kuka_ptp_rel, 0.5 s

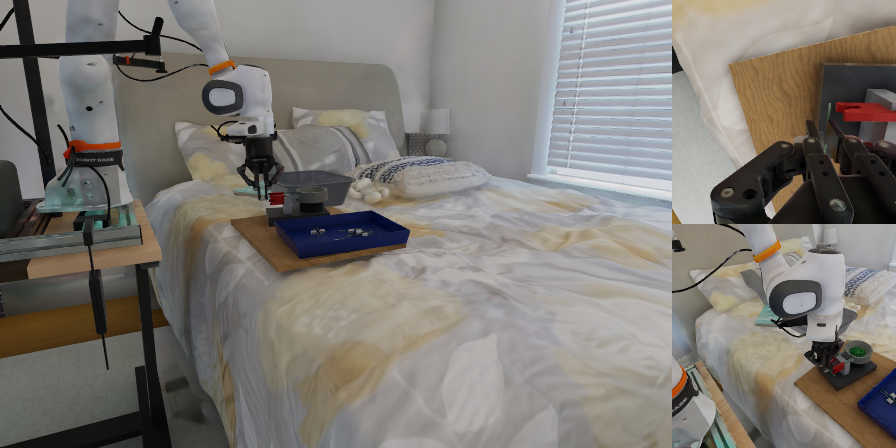R joints 4 13 -15 -152 12 166 75, 413 -95 107, 3 1 -100, 99 -14 3, 15. Camera 164 -1309 344, 35 90 -25, 93 -36 0

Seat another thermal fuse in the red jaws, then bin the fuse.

PTP_REL {A1 0.06, A2 0.36, A3 -0.01, A4 0.74, A5 0.03, A6 -0.37, A7 0.06}
GRIP(0.1)
